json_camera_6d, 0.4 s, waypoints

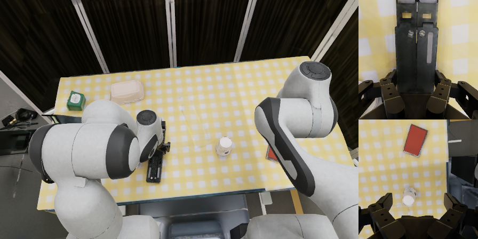R 321 34 889, 2 45 89, -1 89 -45, 85. L -104 146 1176, 2 47 88, 100 4 -5, 58. Camera 1121, -2 -47 -88
{"right": {"position": [0.321, 0.034, 0.889], "rotation": [1.000, -0.001, -0.019, -0.008, 0.891, -0.455], "gripper": 0.085}, "left": {"position": [-0.104, 0.146, 1.176], "rotation": [0.063, -0.882, 0.467, 0.998, 0.044, -0.051], "gripper": 0.058}}

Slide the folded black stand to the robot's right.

{"right": {"position": [0.321, 0.034, 0.889], "rotation": [1.000, -0.001, -0.019, -0.008, 0.891, -0.455], "gripper": 0.085}, "left": {"position": [-0.105, 0.125, 1.138], "rotation": [0.065, -0.883, 0.466, 0.998, 0.046, -0.052], "gripper": 0.030}}
